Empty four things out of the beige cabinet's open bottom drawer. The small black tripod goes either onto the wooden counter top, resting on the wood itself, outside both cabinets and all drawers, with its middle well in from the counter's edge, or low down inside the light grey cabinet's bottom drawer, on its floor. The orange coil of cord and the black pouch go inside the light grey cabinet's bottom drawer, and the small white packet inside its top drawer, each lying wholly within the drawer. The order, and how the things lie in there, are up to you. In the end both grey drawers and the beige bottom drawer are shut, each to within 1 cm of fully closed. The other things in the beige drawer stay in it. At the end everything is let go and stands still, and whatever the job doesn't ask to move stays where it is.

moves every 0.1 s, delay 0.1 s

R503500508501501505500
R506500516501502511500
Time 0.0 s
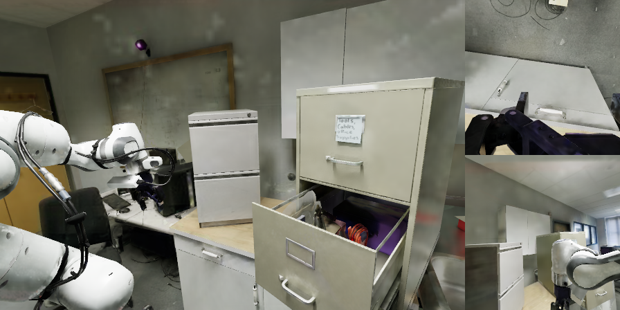C513 R419603451514599506410510541088e392523331

R512500534503503522500
R517498549505504531500
R524497565508504537500
R530498576511505540500
R533498583516505539500
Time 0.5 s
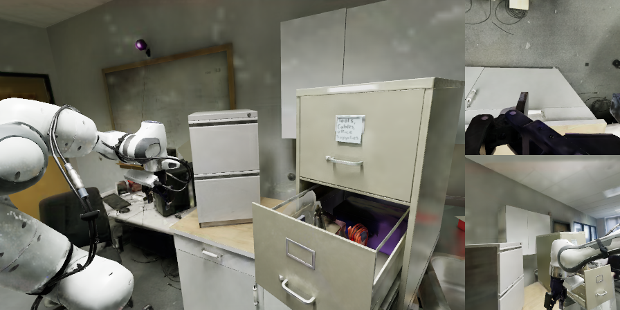C513 R424603465480597514415476546088e400519342

R534498586520506538500
R534497586525507534500
R534495586528508531500
R533493584530509529500
R533492583531510527500
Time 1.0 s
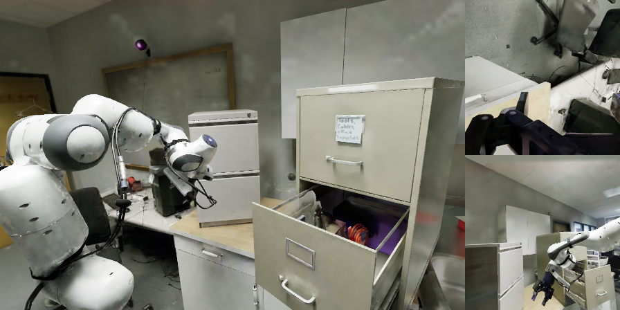C513 R434602490445573541439431540088e414516364

R532492579532511526500
R530491574533511525500
R528491567533513523500
R528490561534515522500
R526489557533517521500
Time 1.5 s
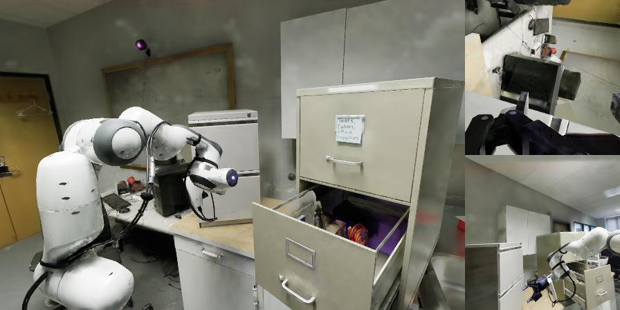C513 R444599518438523575476403510088e425521385

R525489555533519520500
R521490557530518517500
R517491560526516514500
R512493555519511509500
R509493548513507505500
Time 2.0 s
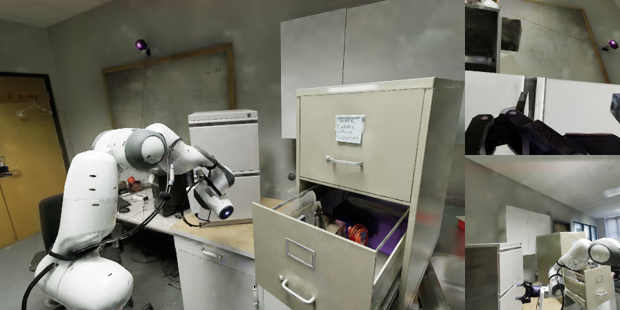C513 R449597535455485588497402481088e431528399

R508493532508503502500
R507492519505502501500
R507492510504501500500
R505492506503501500500
R504493505
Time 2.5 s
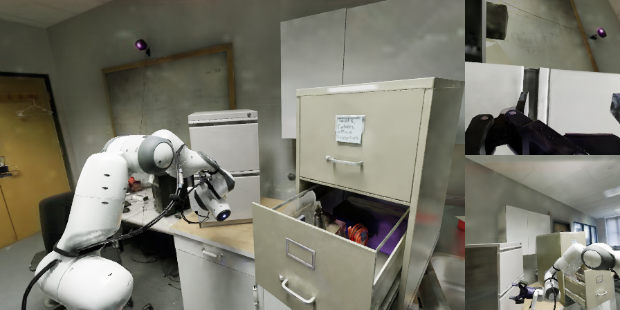C513 R450597544459478588499403475088e433534406

R504494504
R503496503
R502498502
hold
hold
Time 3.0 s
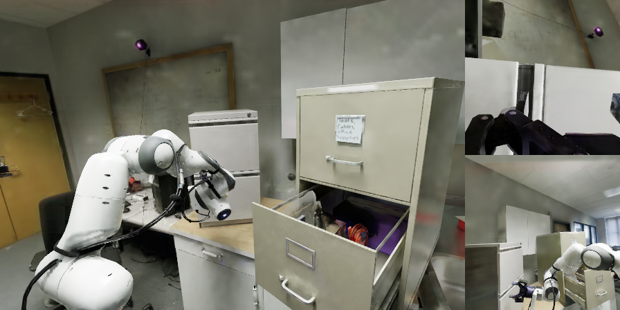C513 R451596545460476588499404473088e433534407

hold
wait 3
R495499505
R490498510500501500500
R486498515500502500500
R484499519
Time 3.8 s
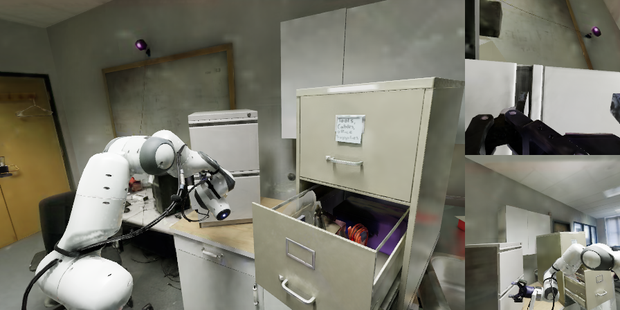C513 R450595546460474588499404471088e433534407

R488502521498502500500
R492503522497502499500
R497504522497502499500
R499504522497501499500
R500504521497501499500
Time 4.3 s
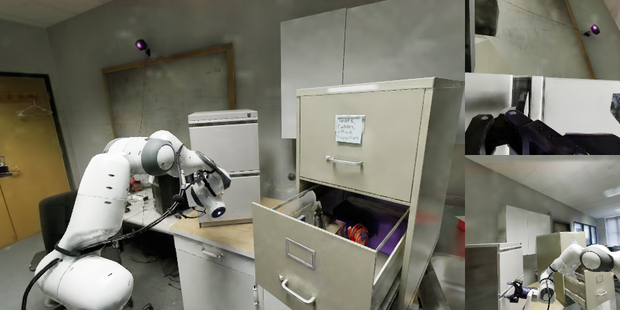C513 R447593552461473588499404471088e433536409

R499504520497501499500
R499504516497501500500
R499504511497500500500
R499503507499500500500
R499501505501500500500
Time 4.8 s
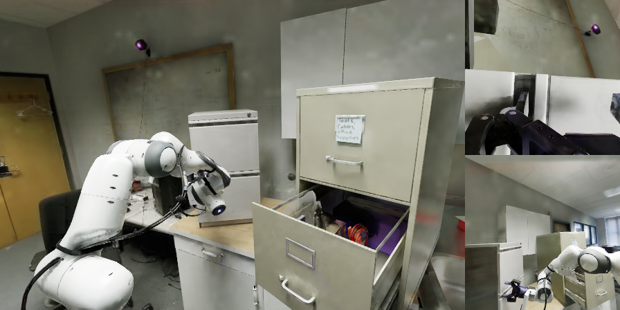C513 R447593556462473588498405470088e433538412

R499499503503500500500
R498497502506500500500
R498495501508500500500
R498493500509500500500
R498491500509500500500
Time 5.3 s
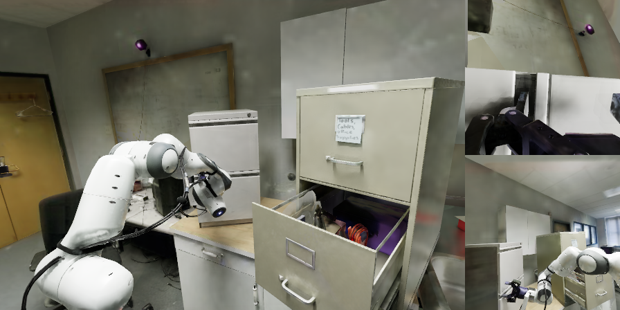C513 R447593556462468587499406465088e434539413

R498490499509500500500
R498490498509500500500
R499490496508500500500
R499489492506500500500
R499486488504500500500
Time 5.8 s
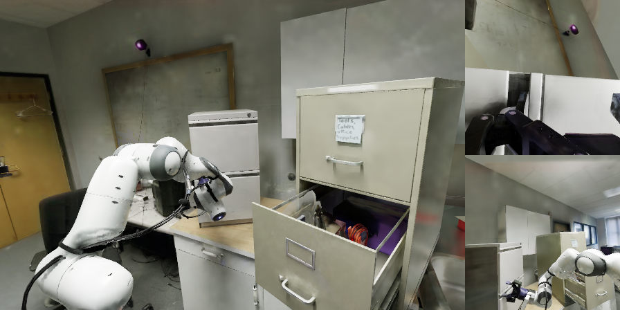C513 R447592555462460584499410456088e435541414

R499485481503500500500
R500483474
R500482465
R500480458
R500479448
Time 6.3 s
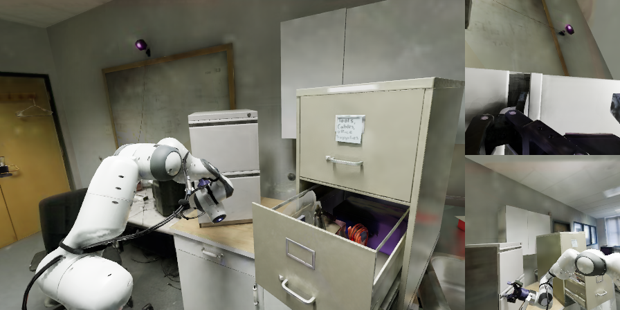C513 R447592552463458583499411454088e435541413

R500477441
R500477432
R500477425
R500477421
R499477419
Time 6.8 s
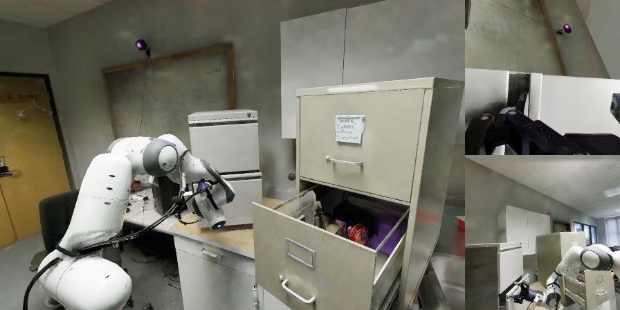C513 R448592538463458583499411455088e435535406

R499478418
R498478418
R498478419
R497478419
R497478420
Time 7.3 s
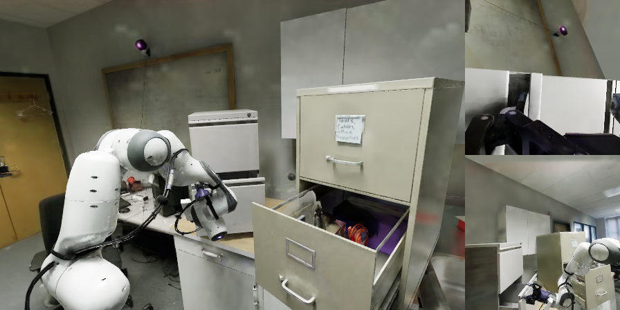C513 R450591516463459583499411455088e434527395

R496478420
R496479422
R495480424
R495481427
R494483430
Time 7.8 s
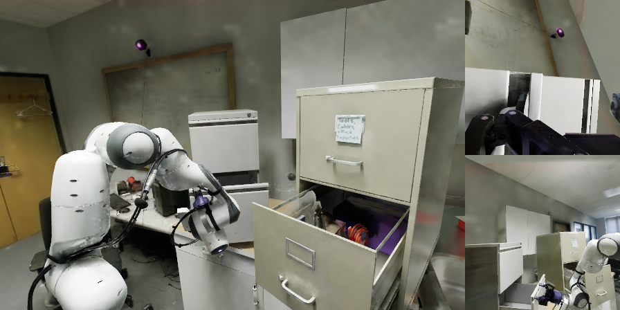C513 R451591495463459583498410455088e432522385

R493492438498499501500
R493501445493499500500
R492502455488499500500
R492501464484498500500
R491500473480498500500
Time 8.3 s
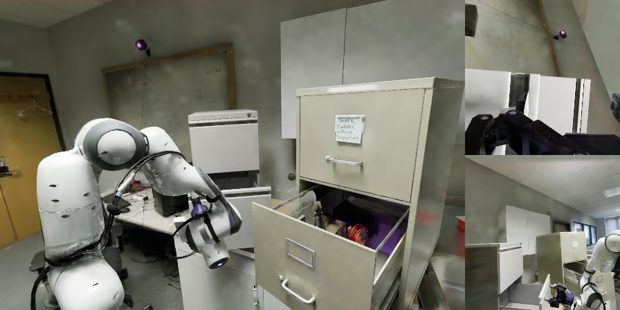C513 R452593479463464586497408460088e429519375

R490499477478498501500
R490498479478499501500
R491499478479499501500
R491499481485499501500
R491499484490499501500
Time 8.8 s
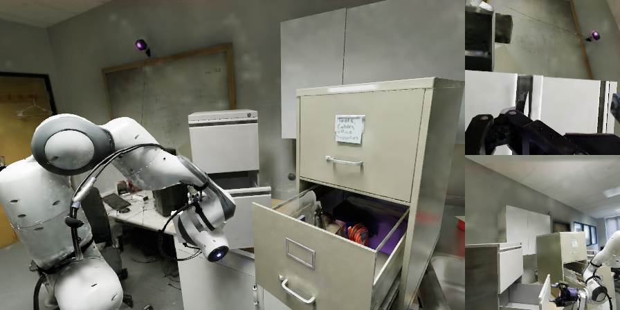C513 R452594475462484591496402481088e418516362

R491501488494499502500
R491504491495499502500
R492505492495499502500
R493504492495499502500
R494501493496499501500
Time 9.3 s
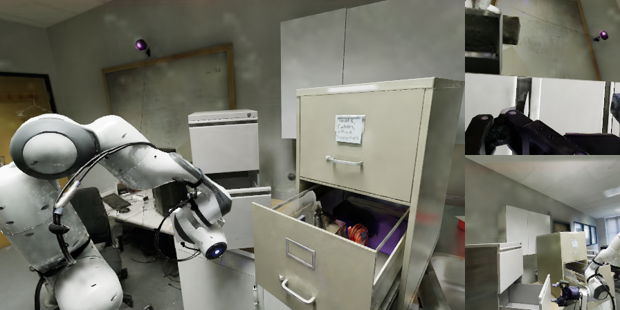C513 R451594472462488592497401486088e414515357

R495499495
R497498497
R499498498
hold
hold
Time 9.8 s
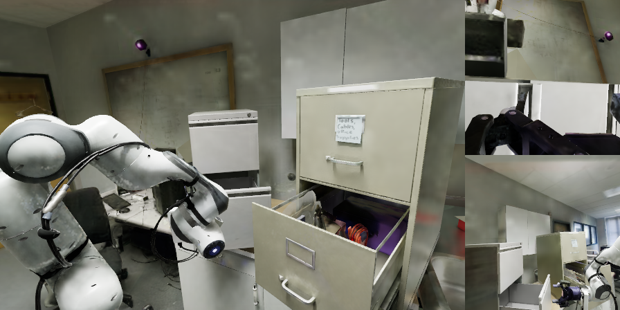C513 R450594471462490592498401488088e411515354

R502502501
R502502501
R502502501
R502502501
R501502501
R501502501
R501502501
R501501501
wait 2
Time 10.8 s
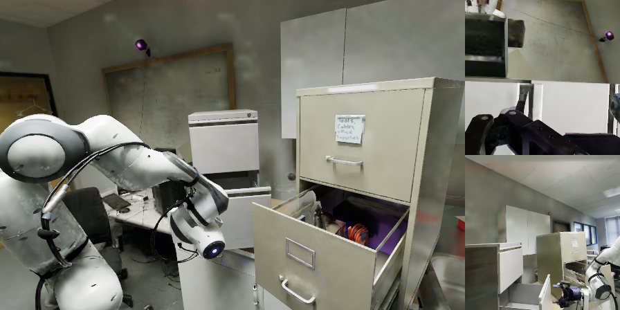C513 R450594471462491592498401489088e411515354

R501499501
R501498501
R505495497498500495500
R509492493495499490500
R518485485489499481500
R526477478485500473500
R533467470481502468500
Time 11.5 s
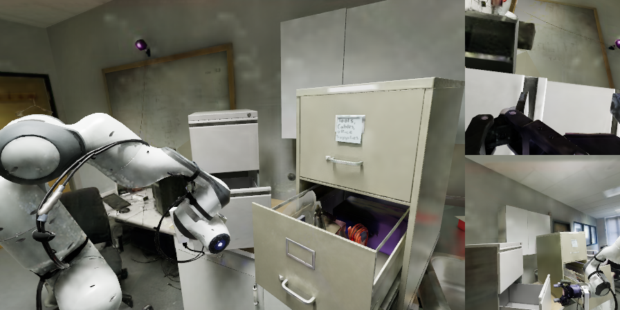C513 R453595469459501591487401495088e409516352

R537460465478503466500
R541457460476505466500
R545458457475507466500
R553459452473510469500
R559461449472513471500
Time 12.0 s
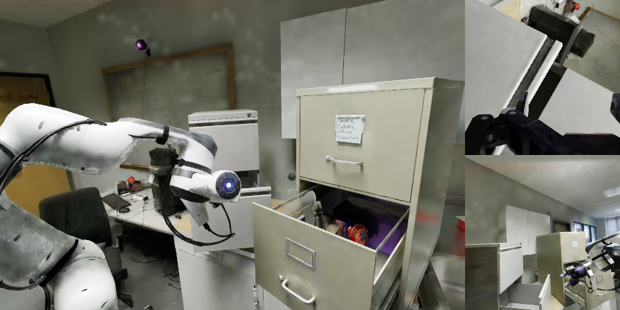C513 R470582455470542586447418521088e392520342

R565463447471515476500
R568464447470516479500
R570466448468515482500
R571468450467514484500
R572469451466511488500
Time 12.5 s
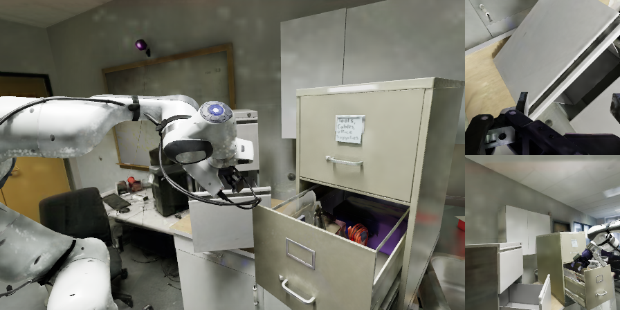C513 R495569432503576565432454557088e383521344

R573471452465509492500
R575472451466506498500
R576471452467504502500
R577473453471501508500
R578475454473499512500
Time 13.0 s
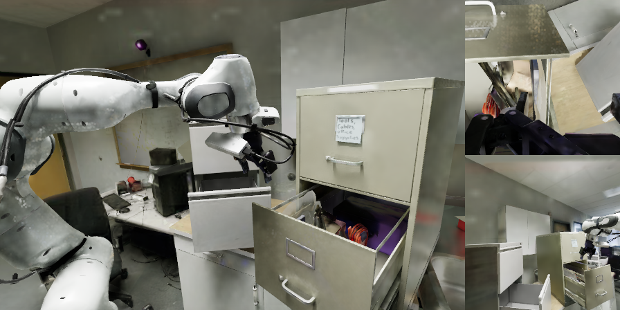C513 R521559409518595526436491576088e397517355

R570488462479497515500
R564500468483496516500
R546512482490495513500
R530518493494496509500
R514512502498496505500
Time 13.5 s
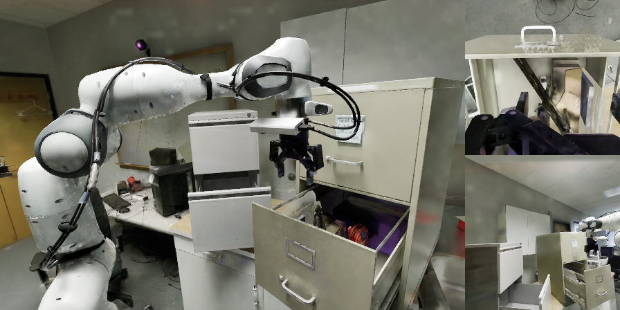C513 R543559393503600501436501577088e427517364

R503502506499496503500
R497494507500496501500
R495491507501496500500
R495492507501496500500
R494494507501496501500
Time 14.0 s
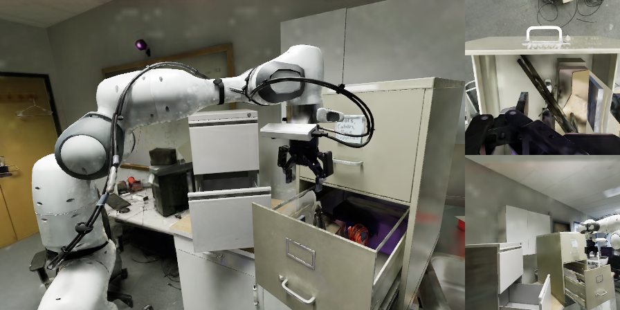C513 R547562392500600499436501577088e433519365

R494496507501497501500
R495497507
R497499506
R498500504
R499500502
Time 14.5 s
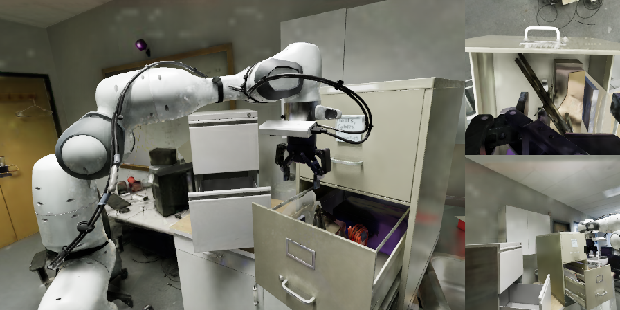C513 R546561394500600499433500575088e433519366

hold
hold
hold
hold
hold
hold
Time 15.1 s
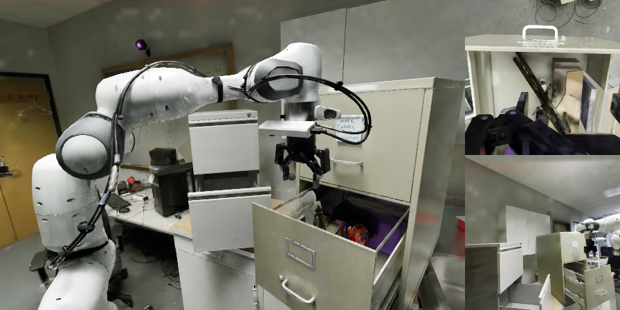C513 R545561394499600500433500574088e433519366

R499513499
R498525499
R496546499
R496562499
R494567498
R492566498
R489548496
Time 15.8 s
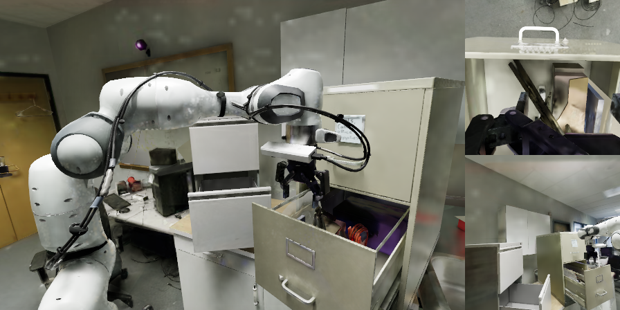C513 R545577394497600500433498574088e431518365

R487532494
R487516492500501497500
R487507491500501497500
R488503491500500497500
R489502491500500497500
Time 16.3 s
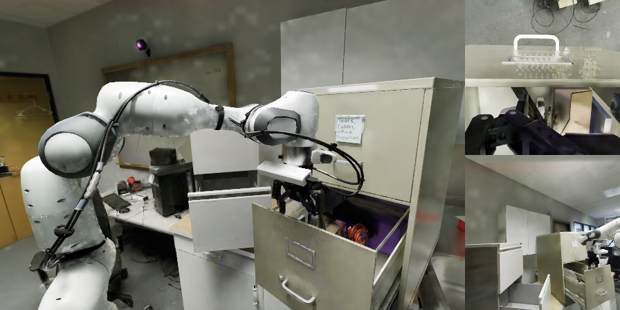C513 R541587392496600500434498575088e427517364

R490503491500500497500
R490504490500500497500
R487505486
R481505482
R473505475
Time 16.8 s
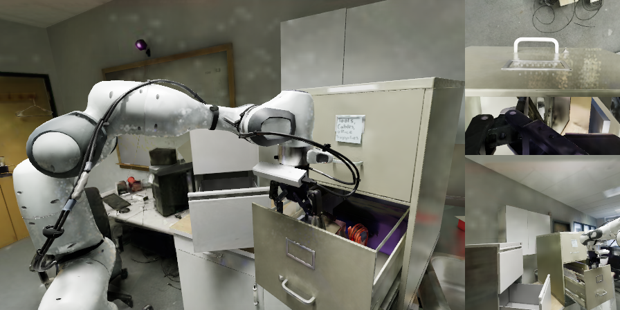C513 R540586391499600501434499575088e424516363

R465505468
R456505460
R450505454
R445505450
R443505449
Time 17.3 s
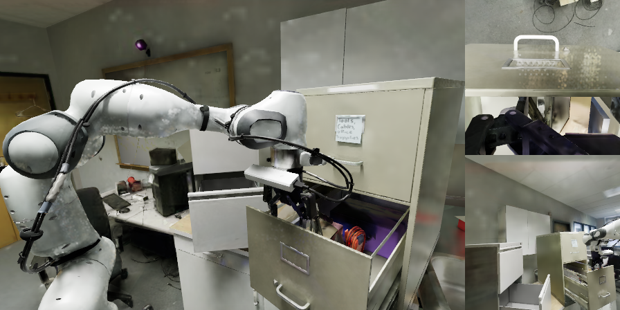C513 R534586386500600502434498575088e416516360

R443505448
R443505448497500501500
R444505448496500500500
R444506448496500501500
R444506448495500501500
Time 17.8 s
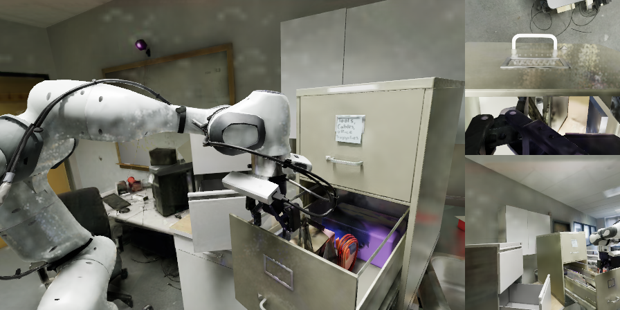C513 R521586375500600504434497575088e402516355

R444506448495500501500
R464502465495500501500
R485499483495500502500
R505496501495499502500
R521495514496498501500
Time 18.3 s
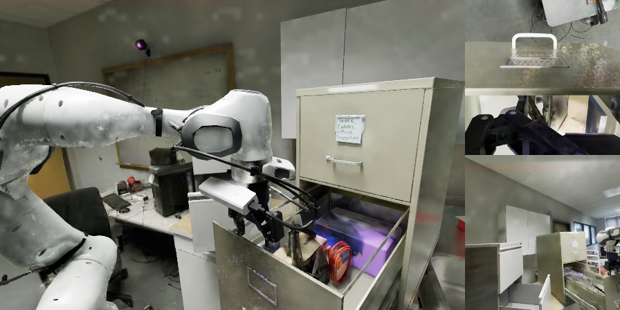C513 R511585366501600504434497575088e392518352

R534497525497491500483
R543499533498484500483
R549503538499476499486
R553506540501471499495
R555507541502468498500
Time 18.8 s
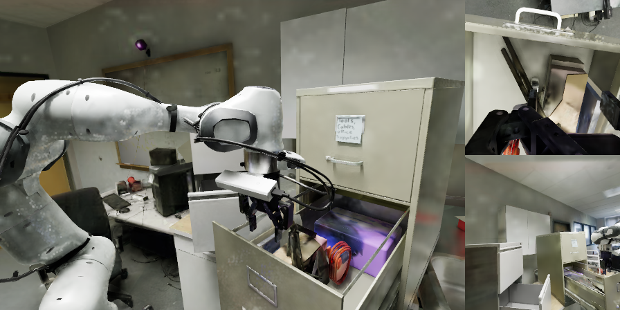C513 R521584377500600503420498560070e403516355

R556507540503467498500
R556507539503467497500
R555507538503468497500
R548506532502473497500
R541505527502478498500
